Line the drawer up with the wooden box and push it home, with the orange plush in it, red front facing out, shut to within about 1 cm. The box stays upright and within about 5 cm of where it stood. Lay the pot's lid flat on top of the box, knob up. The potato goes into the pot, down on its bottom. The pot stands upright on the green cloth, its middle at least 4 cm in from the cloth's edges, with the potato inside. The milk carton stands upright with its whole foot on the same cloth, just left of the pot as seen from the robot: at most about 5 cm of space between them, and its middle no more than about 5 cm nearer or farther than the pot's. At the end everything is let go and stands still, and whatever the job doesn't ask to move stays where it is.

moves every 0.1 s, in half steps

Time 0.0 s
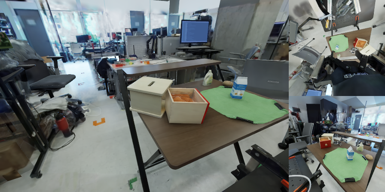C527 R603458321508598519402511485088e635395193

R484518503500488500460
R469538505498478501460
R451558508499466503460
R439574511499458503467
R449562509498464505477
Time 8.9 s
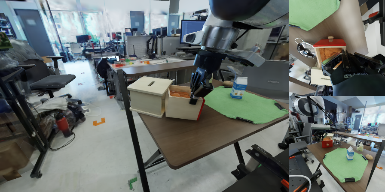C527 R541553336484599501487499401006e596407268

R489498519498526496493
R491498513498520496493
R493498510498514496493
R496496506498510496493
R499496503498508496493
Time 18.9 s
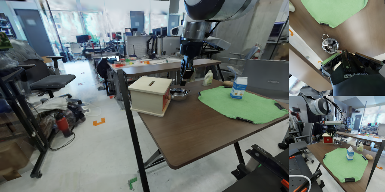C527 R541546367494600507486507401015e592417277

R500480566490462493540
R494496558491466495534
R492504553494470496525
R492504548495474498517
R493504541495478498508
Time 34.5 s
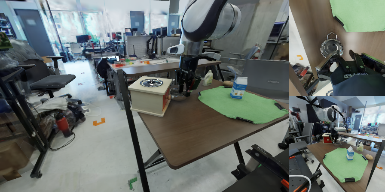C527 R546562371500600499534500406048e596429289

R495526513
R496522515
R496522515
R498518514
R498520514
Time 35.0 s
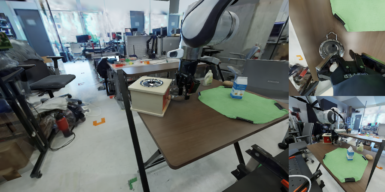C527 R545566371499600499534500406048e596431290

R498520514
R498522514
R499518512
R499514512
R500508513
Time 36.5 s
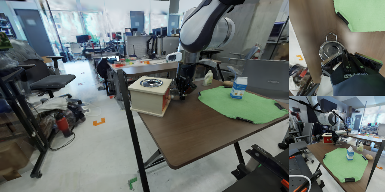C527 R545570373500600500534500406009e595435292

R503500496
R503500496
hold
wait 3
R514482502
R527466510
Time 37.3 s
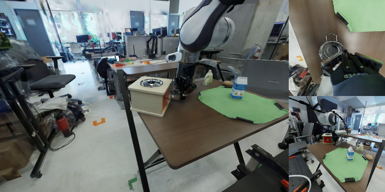C527 R545569373500600500533499406009e595434291

R540448514
R547430520
R544428508
R539432493502498504491
R544442462502502504491
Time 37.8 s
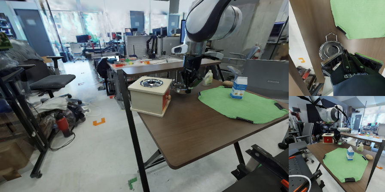C527 R552563377501600500531499405009e598431291

R551448434501506502491
R551452425502508504491
R562454425504512505491
R571456425504514505491
R578458426504516505491
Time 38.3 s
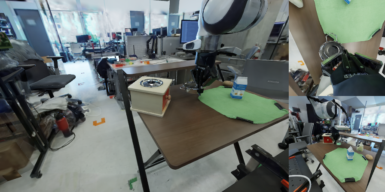C527 R562558367503600498526497403009e603420285

R560464443505512506491
R559466446505512506491
R563468446506514508491
R572470442506516508491
R556472454506514508491
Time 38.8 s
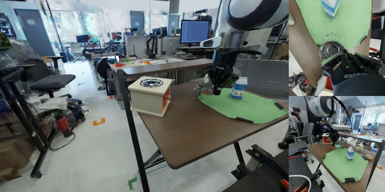C527 R574556358503600497519497402009e608412280

R558472455505514506491
R563474455505516506491
R573476453507516506491
R556476463508514507491
R560478463508514507491
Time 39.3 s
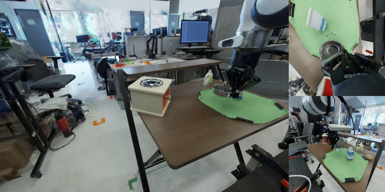C527 R589556350503600497510496401009e613407275

R563478464508514507491
R574480461508516507491
R556480469507512506491
R562482471507512506491
R566486471507512506491
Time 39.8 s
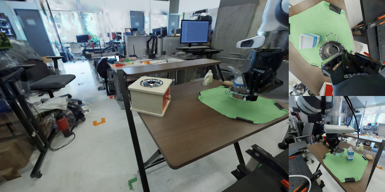C527 R601556344503600496500496400009e618404272

R577488471508512507491
R560486478508508507491
R565492483510508507491
R569496487509510505491
R575502489509512505491
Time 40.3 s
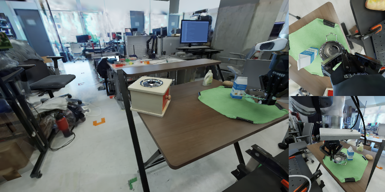C527 R614559339502600496492496400009e622403271

R559500494509508505491
R544508508509506505491
R529516520509506505491
R519524526509506505491
R516528530508504503491
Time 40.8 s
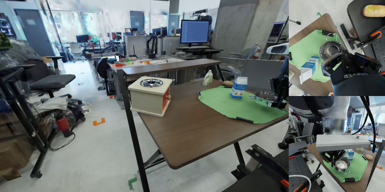C527 R622562338501600497486497401009e625404273

R512528530508502503491
R506524528508500503491
R503520525508500503491
R502518523508500503491
R502516523508500503491
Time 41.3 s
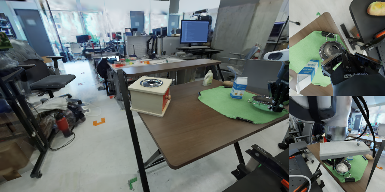C527 R623567339502600497485497401009e625407277

R502516523508500503491
R501512522508500503491
R503506521508500503491
R502504519506500504491
R501504517506500504491
R503504516506500504491
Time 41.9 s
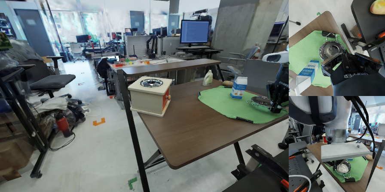C527 R623568340502600498485498401009e625408279

R503504516506500504491
R501504513
R500502509
R497502504
R496500502
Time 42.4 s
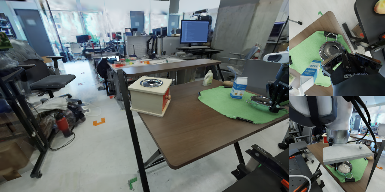C527 R624569342500600500485500401009e625409280

hold
hold
hold
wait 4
R499500498500500500535
R499500498500500500535
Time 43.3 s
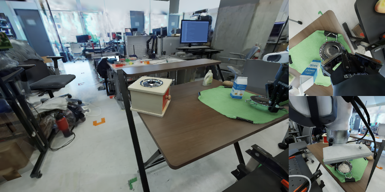C527 R623569342500600500485500401014e625409280

R499500498500500500534
R502498499500500500526
R503474501500500500517
R503452501500500500508
R502430499
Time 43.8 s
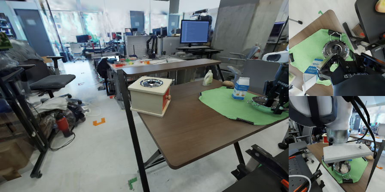C527 R623568343500600501485500401044e625408279

R502412495
R509416491497506499500
R516426488497512499500
R531432495498526501500
R539436504496540502500
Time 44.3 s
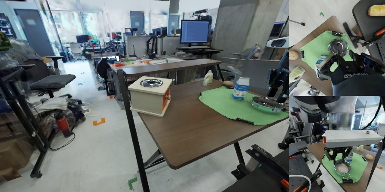C527 R624557346499600501482501402044e626403272

R540438523496548502500
R535438541496552502500
R523442558496556502500
R514448567496556502500
R507456572497556504500
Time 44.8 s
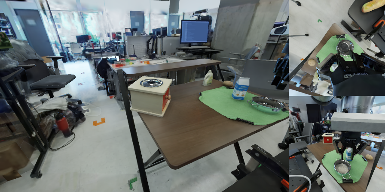C527 R630547355497600502450500413044e627402270

R504464575496556502500
R501474577496556502500
R500480580496556502500
R497486583496558502500
R498488585496558502500
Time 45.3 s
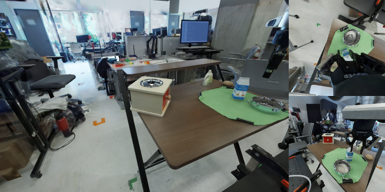C527 R630542368495600504427499432044e627404273

R497490588496556500540
R497492588496556500540
R495494588496556500537
R495496588497558499528
R495498588497558499520
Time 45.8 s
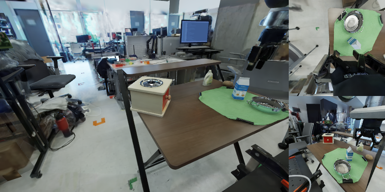C527 R628540385494600507407497463077e624411281

R495500588497556499511
R495504588497556499500
R496508590497556499500
R496516590497556499500
R494522587496556497500
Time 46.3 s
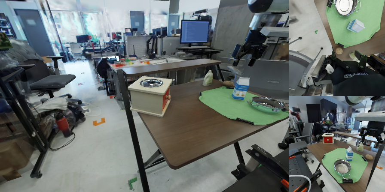C527 R626541401495599510400495496084e621420289

R497520565496542497500
R497524554498538496500
R500526547498534496500
R501524539497534495500
R502520532497528495500
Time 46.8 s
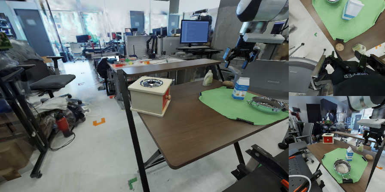C527 R625545409496599511401494516084e619428295

R502518523496522495500
R503516516496518495500
R504514514496518495500
R504514509496516495500
R503514507496516495500
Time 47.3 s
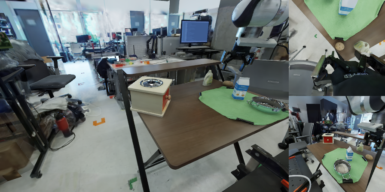C527 R624550413497599512404494526084e618434298

R503514507497514495500
R504510505497512495500
R504504505497510495500
R504498503497508495500
R505496502498506496500
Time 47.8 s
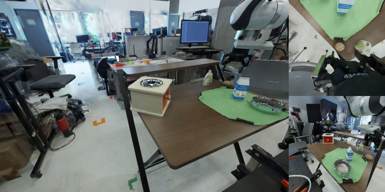C527 R624552414498599512405494529084e617436299

R504494500498506496500
R504496500497506495500
R504496500498504496500
hold
hold
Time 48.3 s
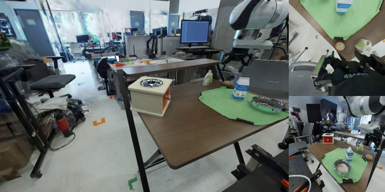C527 R624551414499599512405496531084e616436299

hold
hold
hold
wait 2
R506526499497500499500
R516550501
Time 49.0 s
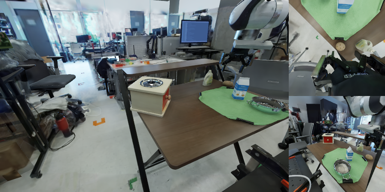C527 R625552414500599510405497532084e616437299

R514548502
R514556507
R508554512
R503550516
R501546517
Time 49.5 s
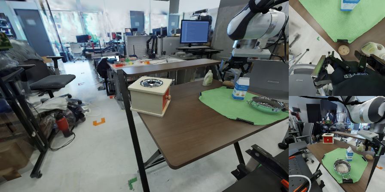C527 R627561413501600507405499532084e616443301

R500534518
R497528517504500505500
R495522518504500505500
R494520516504500505500
R495516513504500505500
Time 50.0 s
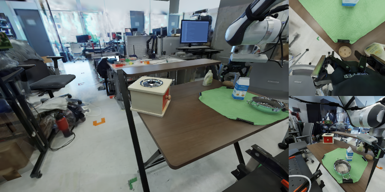C527 R628567414502600507405500532084e617448303

R494518511504500505500
R494518511504502505500
R494520511504502505500
R494516511506502504500
R494510511506500504500
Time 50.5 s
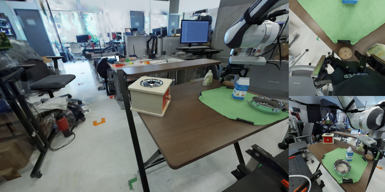C527 R628570414502600507405500532084e617450304

R496506511506500504500
R496502511504500505500
R496502511504500505460
R496502511504500505460
R497502508504500505460
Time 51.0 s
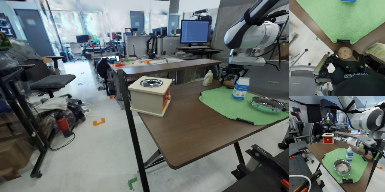C527 R627571415501600508405499532072e617451304

R498502505504500503460
R499502503501500502460
R500500500500498500460
R497500499500498500460
R499500498500498500460
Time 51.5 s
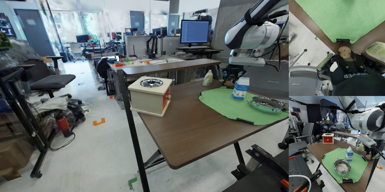C527 R627571415500600509405497532045e618451304

R499500498500498500460
hold
hold
R501478497
R501454497
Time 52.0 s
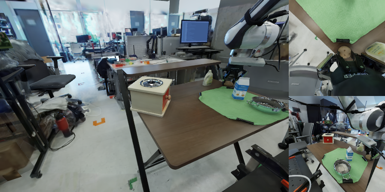C527 R627570416500600510405497532045e618450304

R505444482
R510436464
R517436432
R522438406
R523436388
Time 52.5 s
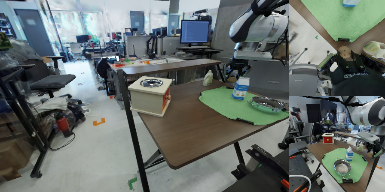C527 R629563412499599511405496531045e619442301

R514446398
R509448392
R506448387495500498490
R508448379
R508454395
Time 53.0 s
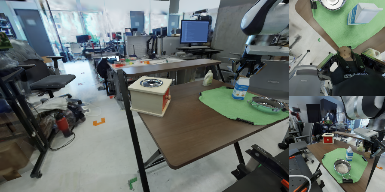C527 R631557400499600510405496532045e619428295

R506454391
R504456386
R504456377
R503462393
R497464391496498497490
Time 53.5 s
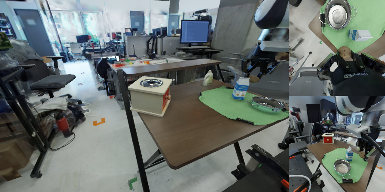C527 R631552383499600509405496532045e618416286

R496468387
R492472380
R495474396
R491482396
R488490395
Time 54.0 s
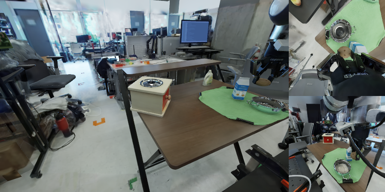C527 R629551368499600508405497531045e618408278

R483500389
R487498407
R487518420497502499490
R488530437
R490530451
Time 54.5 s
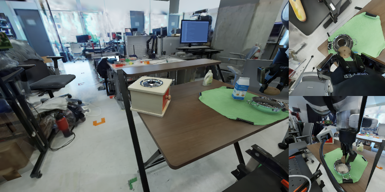C527 R626556355500600507404498529045e618406275

R492536468
R498540481
R502542490
R504532494
R503528496
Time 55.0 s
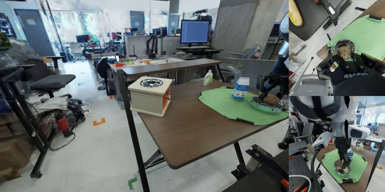C527 R625563351500600506405498530045e617408278

R503522501
R502520504
R502520504
R502520504
R502522504
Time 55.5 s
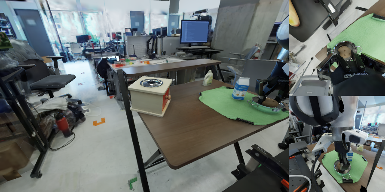C527 R625567351500600506405498531045e618411280

R502518504
R502512504
R503506505
R500502504
R500500504
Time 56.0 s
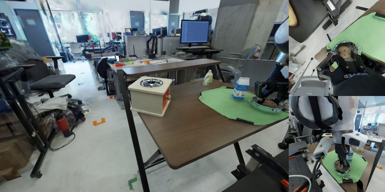C527 R625569351500600507405498531045e618412282

hold
hold
hold
hold
hold
R500500500500498500514
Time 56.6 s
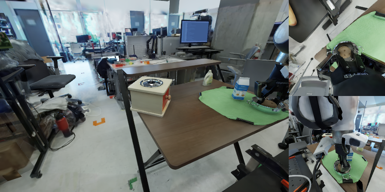C527 R625569352500600507405498531045e618412282

R500500500500498500510
R500500500500500500510
hold
R500478500
R500458500
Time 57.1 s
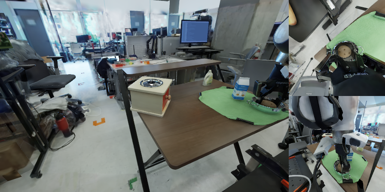C527 R625568352500600507405498531055e618412282

R502436499
R502418495
R496408491
R492406488495498498500
R479398508491496500520
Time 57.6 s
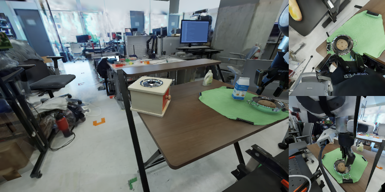C527 R625558356499600509405497530055e618407277

R468390526488496499520
R457392555488494499518
R452396576489494496509
R459422572489496496500
R472448557490498493500
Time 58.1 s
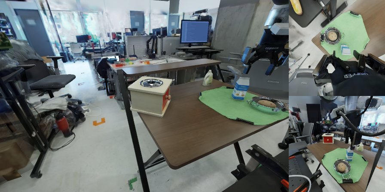C527 R615539368496600505403495524076e617403271

R485470543492500493500
R493486532491500491500
R498494525491502491500
R499494521491502491500
R502494514494502492500
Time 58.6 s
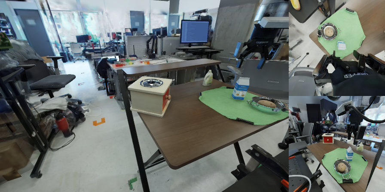C527 R612536374496600503403496522076e616405274

R501498511494502492500
R502502508494502492500
R500504509494502492500
R498506510494502492500
R499504507494502492500
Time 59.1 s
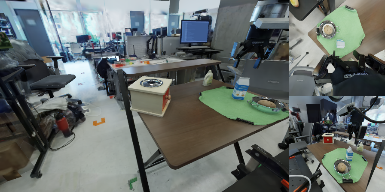C527 R611536377497600502402497522076e615407276

R501502502495504494500
R503500496495504494500
R506498493495504494500
R506496493495504494500
R506496493495504494500
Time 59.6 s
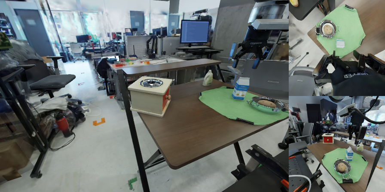C527 R611537378498600501402498522076e614408277

R504496494497502493500
R505498496
R503500496
R505500497
R506500499
